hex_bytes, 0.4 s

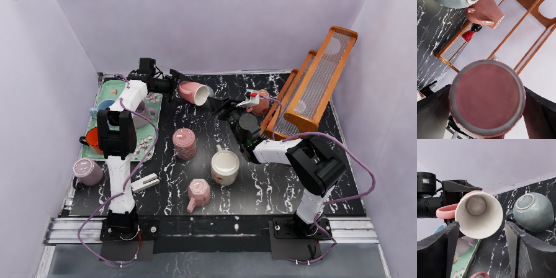R 27 734 597, -35 -15 93, 69 63 36, 57. L -79 783 680, 85 46 27, 21 -76 62, 78. Camera 953, -1 86 50, 100 1 0

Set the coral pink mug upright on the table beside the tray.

8028047FC7F77F47FB5A17B98287C47EB7D7800934
